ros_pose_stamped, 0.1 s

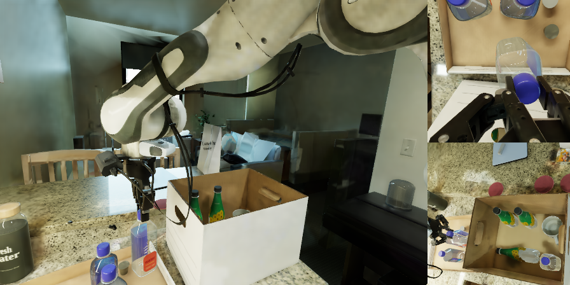R 534 386 241, -3 0 -100, 99 11 -3, 30. Camera -7 479 549, 86 -48 -19, -48 -87 4
pose: {position: {x: 0.5344, y: 0.3864, z: 0.2406}, orientation: {x: -0.668, y: -0.744, z: 0.010, w: 0.010}}
gripper: {position: 0.0301}

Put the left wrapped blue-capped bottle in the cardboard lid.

pose: {position: {x: 0.5369, y: 0.3990, z: 0.1908}, orientation: {x: -0.676, y: -0.737, z: 0.003, w: 0.002}}
gripper: {position: 0.0002}
